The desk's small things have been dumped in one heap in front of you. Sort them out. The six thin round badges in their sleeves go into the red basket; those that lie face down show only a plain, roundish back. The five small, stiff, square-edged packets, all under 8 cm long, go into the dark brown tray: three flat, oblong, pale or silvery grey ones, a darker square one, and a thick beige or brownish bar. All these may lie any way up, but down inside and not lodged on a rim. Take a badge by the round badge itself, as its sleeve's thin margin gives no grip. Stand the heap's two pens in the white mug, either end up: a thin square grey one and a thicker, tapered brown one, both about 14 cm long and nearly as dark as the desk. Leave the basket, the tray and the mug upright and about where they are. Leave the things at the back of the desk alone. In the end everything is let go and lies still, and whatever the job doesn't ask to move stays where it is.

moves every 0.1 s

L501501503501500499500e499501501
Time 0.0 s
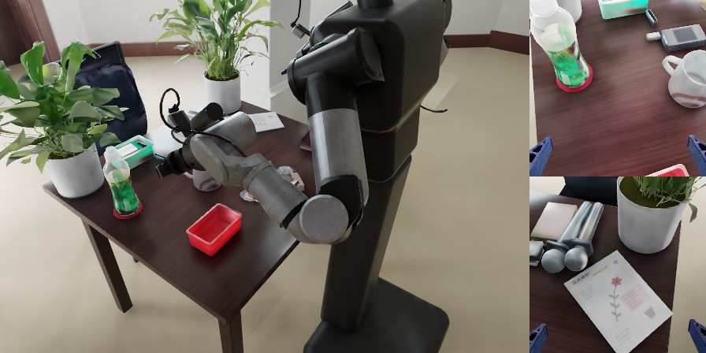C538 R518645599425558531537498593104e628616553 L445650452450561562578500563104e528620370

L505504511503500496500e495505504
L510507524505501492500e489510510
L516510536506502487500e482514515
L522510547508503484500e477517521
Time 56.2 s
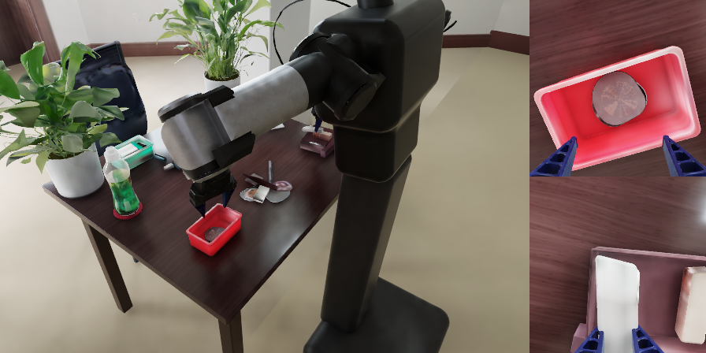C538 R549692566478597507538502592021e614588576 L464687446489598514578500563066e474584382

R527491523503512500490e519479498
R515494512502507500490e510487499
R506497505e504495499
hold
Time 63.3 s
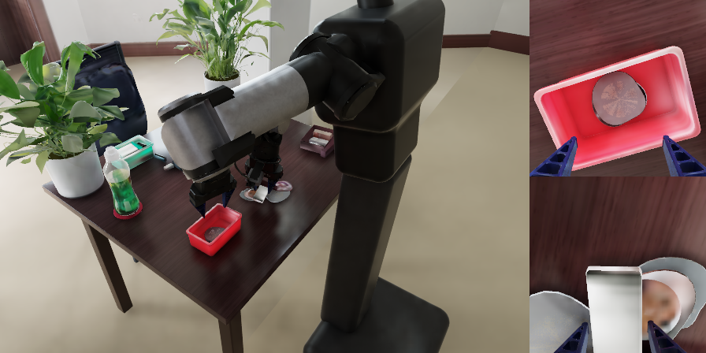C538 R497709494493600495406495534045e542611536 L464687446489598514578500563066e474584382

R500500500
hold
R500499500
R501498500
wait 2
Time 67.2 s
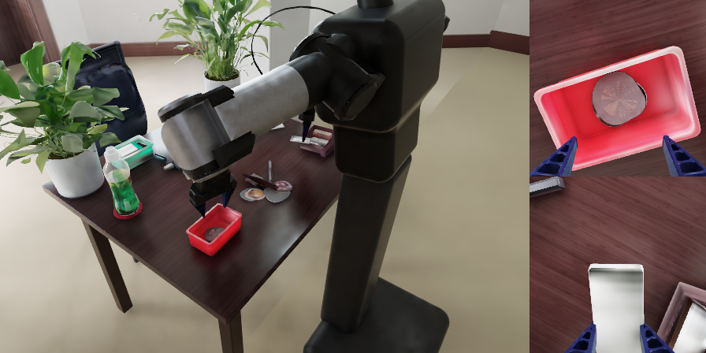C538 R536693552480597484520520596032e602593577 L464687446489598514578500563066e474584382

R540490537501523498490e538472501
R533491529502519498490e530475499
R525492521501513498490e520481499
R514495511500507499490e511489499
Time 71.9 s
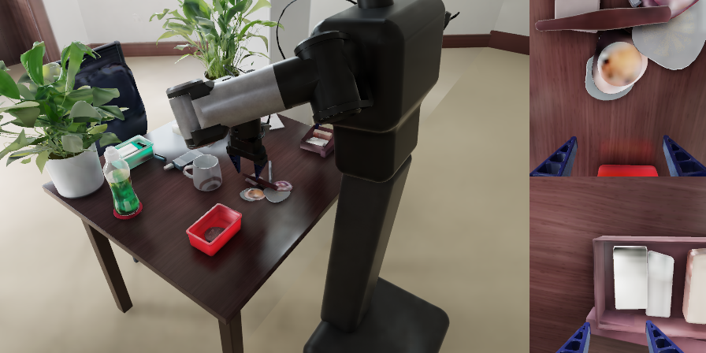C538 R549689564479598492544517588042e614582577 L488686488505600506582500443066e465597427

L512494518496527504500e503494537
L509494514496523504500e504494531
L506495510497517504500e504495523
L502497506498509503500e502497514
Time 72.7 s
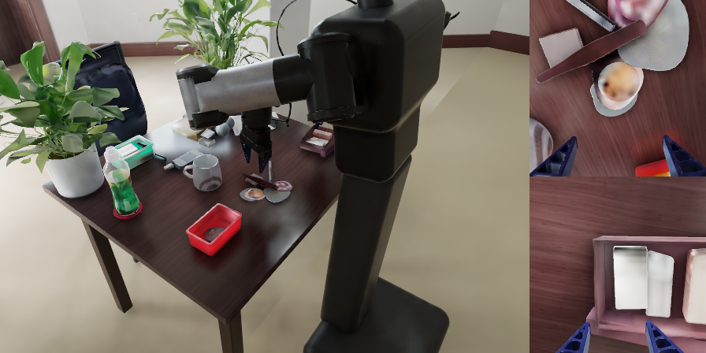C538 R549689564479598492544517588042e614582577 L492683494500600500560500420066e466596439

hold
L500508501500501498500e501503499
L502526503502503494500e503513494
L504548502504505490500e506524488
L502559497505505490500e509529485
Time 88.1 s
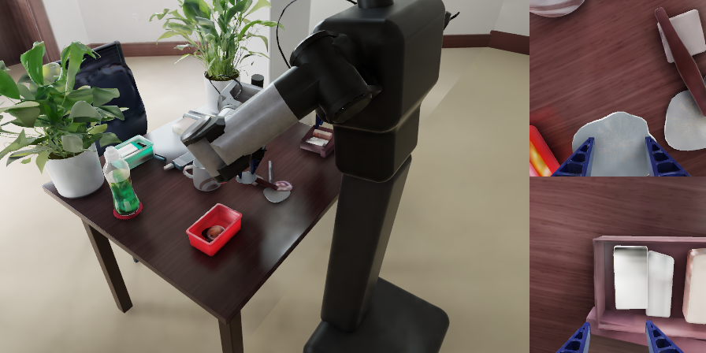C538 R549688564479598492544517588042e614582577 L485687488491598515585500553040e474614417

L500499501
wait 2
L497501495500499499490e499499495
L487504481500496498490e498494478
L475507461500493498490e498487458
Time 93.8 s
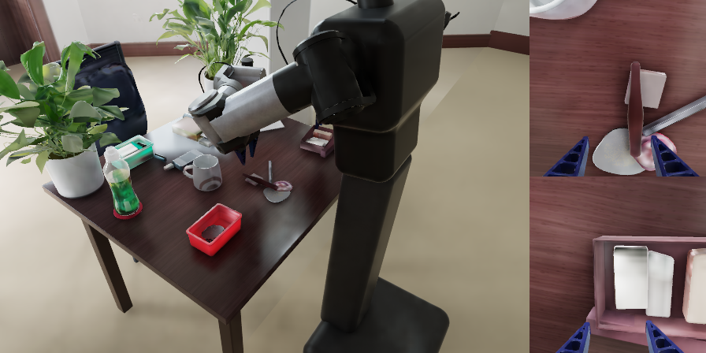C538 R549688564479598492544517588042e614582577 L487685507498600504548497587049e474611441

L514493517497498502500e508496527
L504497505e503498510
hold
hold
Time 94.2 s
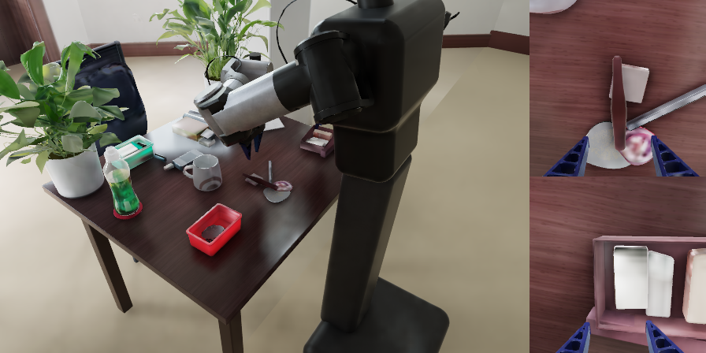C538 R549688564479598492544517588042e614582577 L489683510497600502547500588049e476610447

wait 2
L499514501e504505501
L499543503500500499500e512515502
L500566499e519523502
L499558493498499500500e517520501
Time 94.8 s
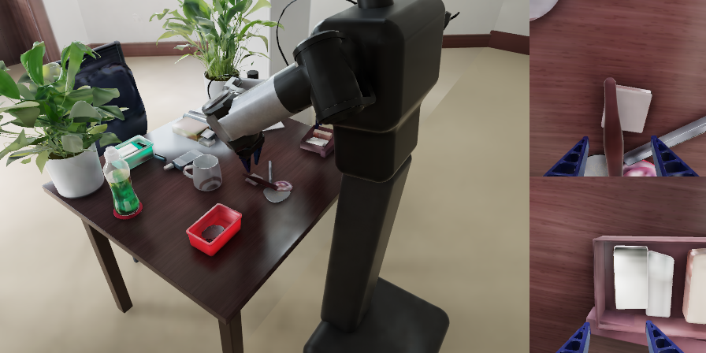C538 R549688564479598492544517588042e614582577 L488700511497600503548499588049e480615448

L500528493e508509501
L501507498
hold
hold
hold
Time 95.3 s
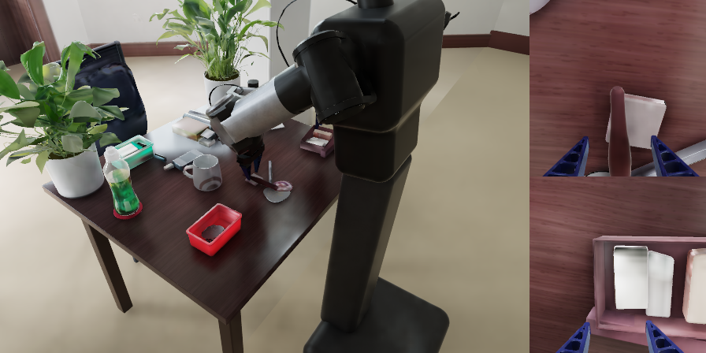C538 R549688564479598492544517588042e614582577 L488705510497600502547500588049e482617448

L500502500500500500484
L500504500500500500484
L500505500500500500491
L500506499
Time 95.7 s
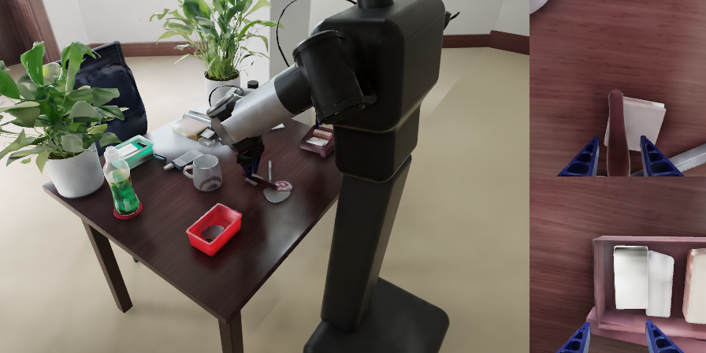C538 R549688564479598492544517588042e614582577 L488706510497600502547500588033e483617449

L501506498
L501506499
L501506499
L500505499
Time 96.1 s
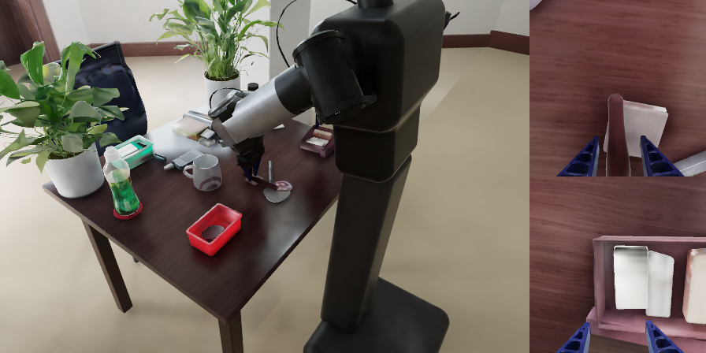C538 R549688564479598492544517588042e614582577 L488708510497600502547500588033e483618449

L500503499
hold
hold
hold
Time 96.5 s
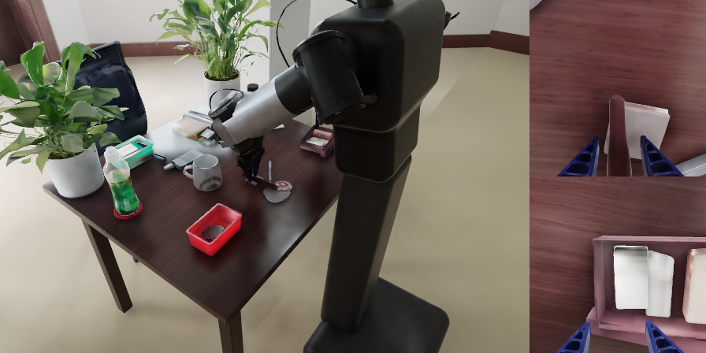C538 R549688564479598492544517588042e614582577 L488708510497600502547500588033e483618449

L501501499500500500468
L500501499500500500468
L500500500500500500482
L500500500500500500486
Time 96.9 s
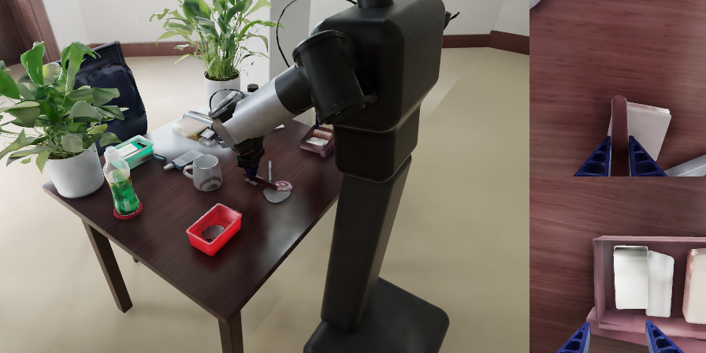C538 R549688564479598492544517588042e614582577 L488708510497600502547500588015e483617449

L500500500500500500486
L500500500500500500486
L500476500
L500452500
L499441505
L500444505
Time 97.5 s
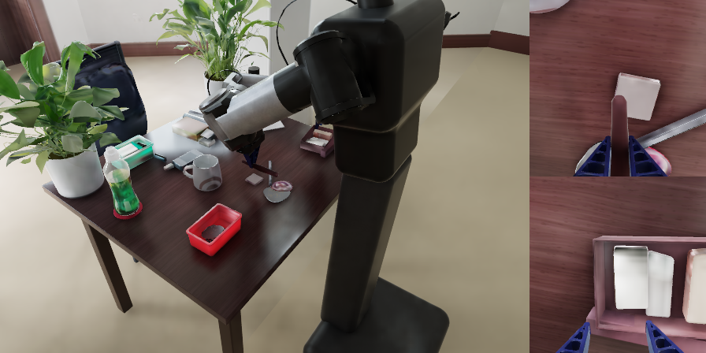C538 R549688564479598492544517588042e614582577 L489691509497600501547501588015e478612447

L500445504
L499445504
L499466503e488479502
L499488503e493487501
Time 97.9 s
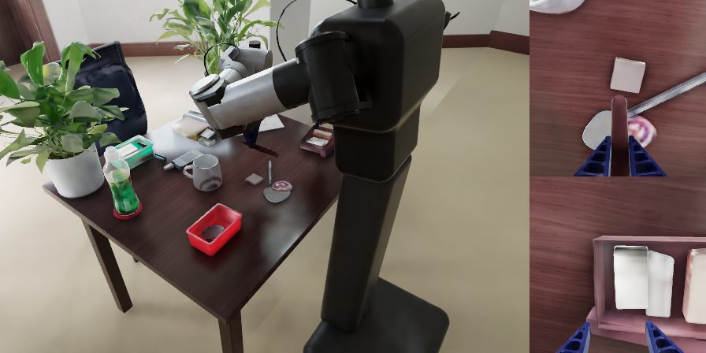C538 R549688564479598492544517588042e614582577 L489675510497600502547500588015e473605448

hold
hold
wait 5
L500501502502501500490e500502497
L498505509507502499490e501508491
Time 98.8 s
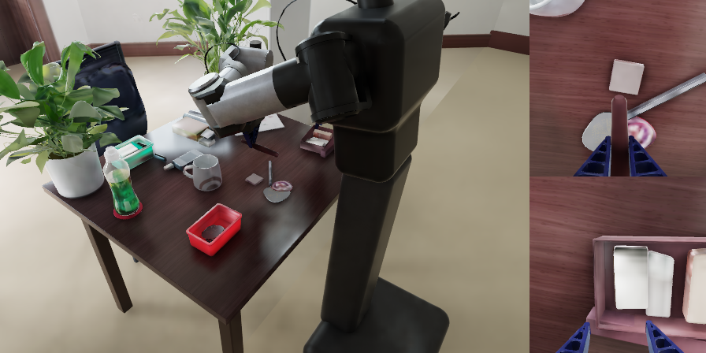C538 R549688564479598492544517588042e614582577 L488675511497600505548498588015e473605447

L496510518513504499490e502517483
L492512525518504500490e505524475
L486510528523505502490e508528468
L477506527526505506490e511531460
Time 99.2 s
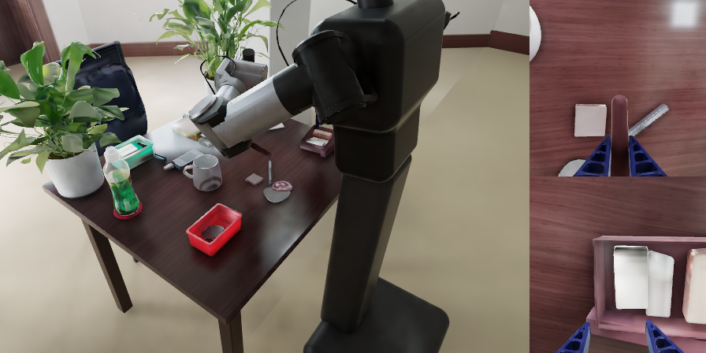C538 R549688564479598492544517588042e614582577 L483679523495594534556475579015e476614436

L468499522527505511490e516531455
L460491514527505516490e520529451
L453483502525504521490e523525449
L451478490521503525490e526521449
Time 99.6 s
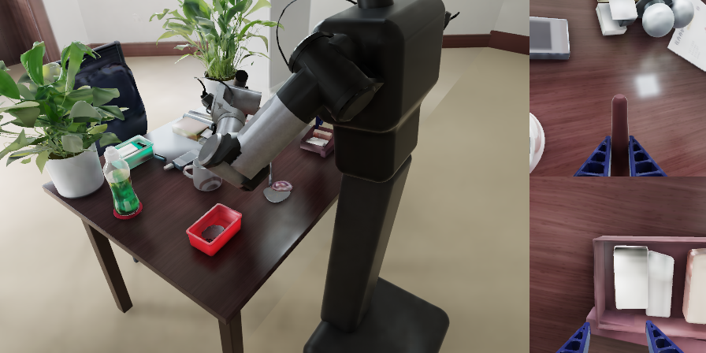C538 R549688564479598492544517588042e614582577 L465673528476570567571466562015e484625417

L452473480516503528490e528516452
L457471473512502529490e528511456
L465472470508502527490e526506461
L475476471504502524490e523503467
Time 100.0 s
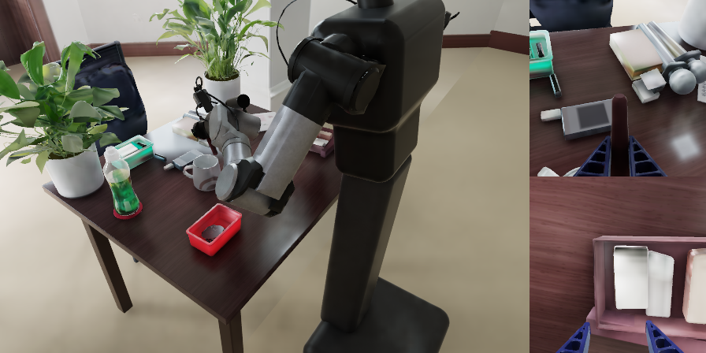C538 R549688564479598492544517588042e614582577 L449660518455544578583489554015e494629401

L482481477502501519490e518501476
L491489485501501511490e511500485
L496496493500500504490e505500493
L498500497
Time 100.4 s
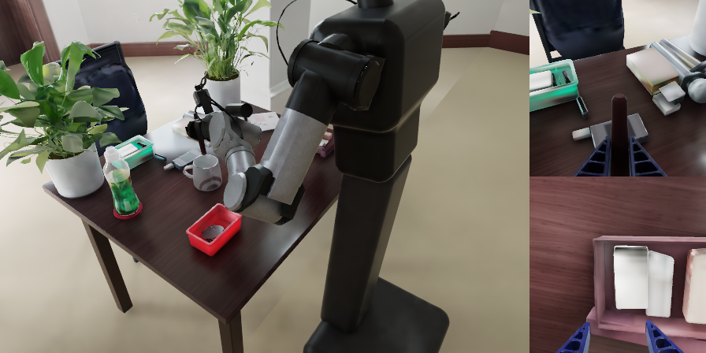C538 R549688564479598492544517588042e614582577 L446656514451537579585500553015e498629395

L499500498
L499500498
L498501498
L498501498
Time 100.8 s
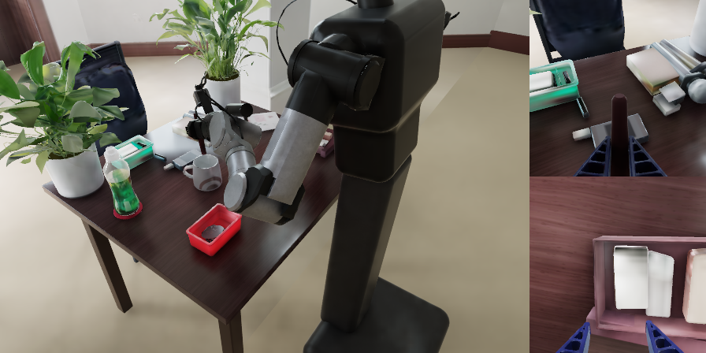C538 R549688564479598492544517588042e614582577 L446656514451537579585500553015e498629395

L499501499
hold
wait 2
L498506500e503502501
L494521500501499500490e509507504
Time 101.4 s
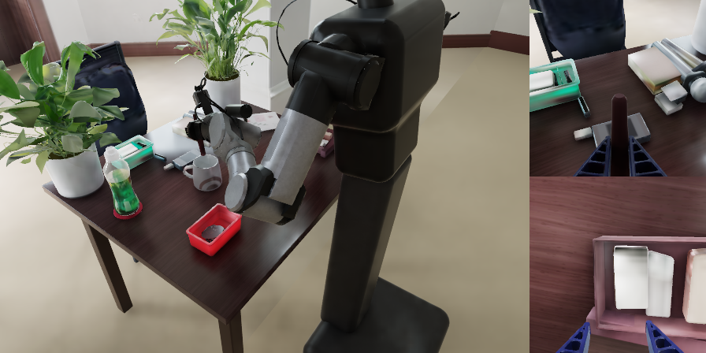C538 R549688564479598492544517588042e614582577 L445658514450536579585500553015e500630396

L492540500e516512508
L496556498e521514511
L502561496e522514512
L508555495e520511511
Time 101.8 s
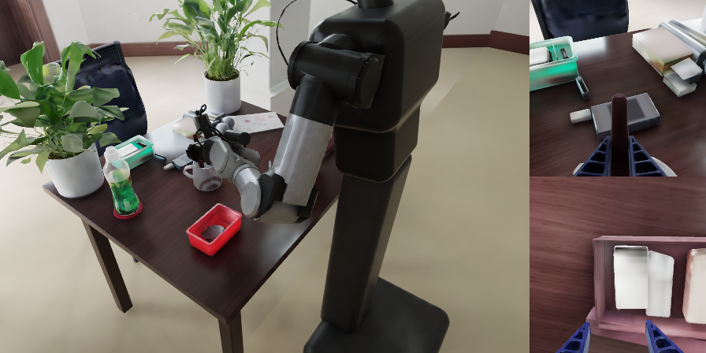C538 R549688564479598492544517588042e614582577 L443675513449535579584500554015e506635400

L510538497498501499490e513507508
L506517499e505503503
L502503501
hold
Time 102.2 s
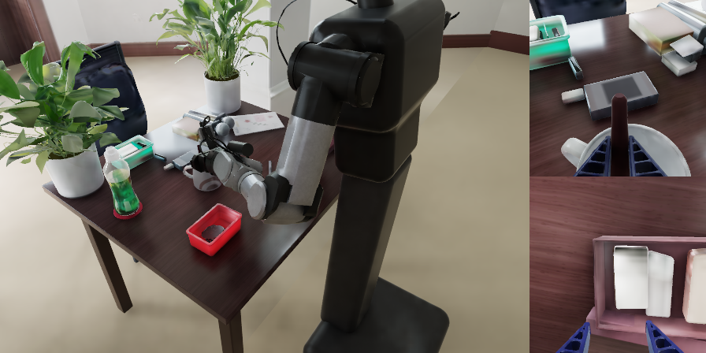C538 R549688564479598492544517588042e614582577 L446685512450537579585501553015e510637401

hold
hold
L500499500501500499520
L500499500501500499520
L500498500500500500516
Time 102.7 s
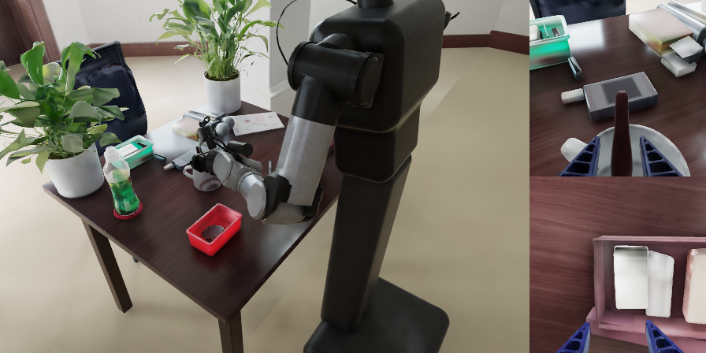C538 R549688564479598492544517588042e614582577 L446685512450537579585500553033e510636400

L500496501
L509482487
L517469474
L522463468
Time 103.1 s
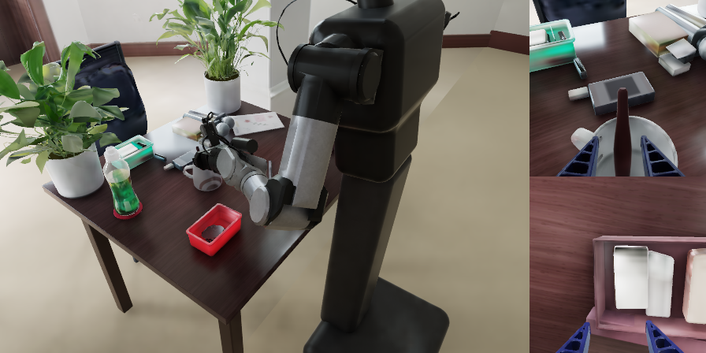C538 R549688564479598492544517588042e614582577 L450677505450537578585501553034e512633392

L521461468
L521462468
L521462468
L513477482
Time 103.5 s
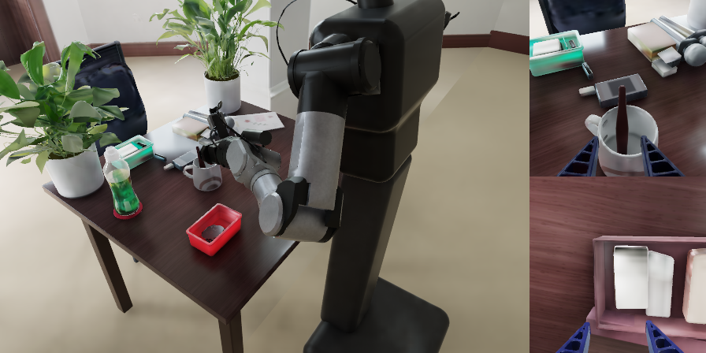C538 R549688564479598492544517588042e614582577 L458663493450537579585501553034e516626378

L505492495
hold
hold
L500501501e499501501
L498505505499499497500e496504506
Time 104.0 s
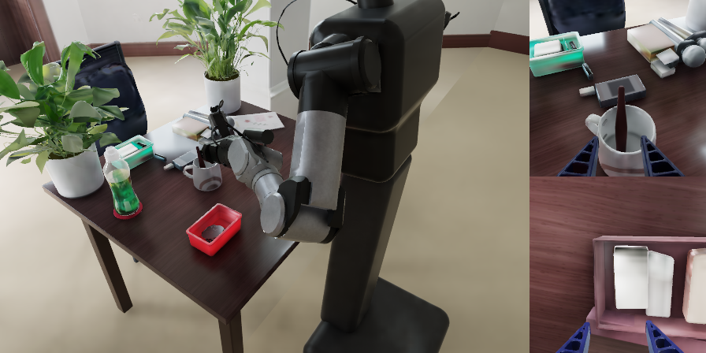C538 R549688564479598492544517588042e614582577 L458663493450537578584500554034e516625378

L497513512498498495500e491509514
L498518521497499493500e486513523
L502524527495500490500e482516530
L506525534493501489500e478516537
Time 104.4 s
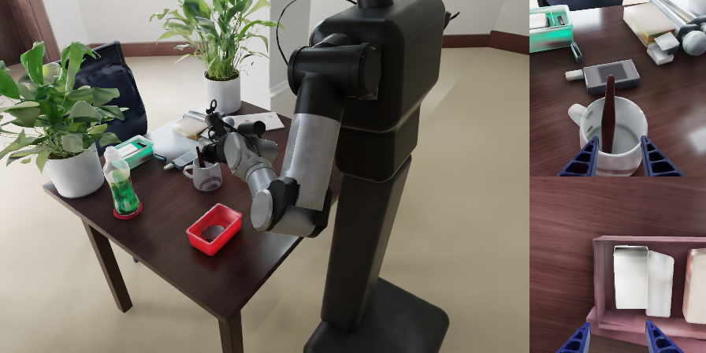C538 R549688564479598492544517588042e614582577 L458671501454548575583493556034e511630388

L513526540491503488500e474515544
L521524545489506487500e472512551
L530521547487509488500e472507556
L538516546486512489500e473502559
